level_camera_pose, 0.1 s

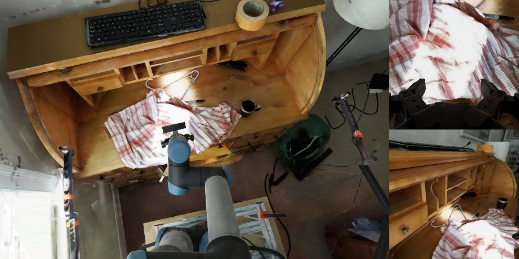R -80 955 291, -10 90 43, 97 0 24, 84. Camera 1260, 0 94 33, 100 0 0
R480739323490590543597500524084

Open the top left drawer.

R475739320490589544597499523085
